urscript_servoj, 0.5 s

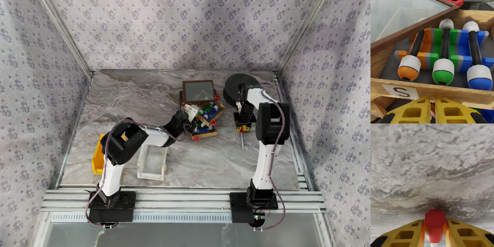R joints 1 126 90 -68 -1 0, 354 -299 18, -22 0 -97, -1 -100 0, 16. L joints -46 118 58 34 -8 -3, 395 -54 71, 73 -52 -45, -59 -81 -2, 2. Camera -138 -15 952, 49 1 -87, 1 -100 0
servoj([0.0099, 2.1927, 1.5794, -1.1832, -0.0100, 0.0044]) # right
rq_move(210) # right
servoj([-0.8101, 2.0659, 1.0145, 0.5913, -0.1332, -0.0569]) # left
rq_move(251) # left

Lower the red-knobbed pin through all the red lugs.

servoj([0.0120, 2.1412, 1.6656, -1.3326, -0.0107, 0.0078]) # right
rq_move(251) # right
servoj([-0.8884, 2.1437, 1.1654, 0.4832, -0.4475, -0.2216]) # left
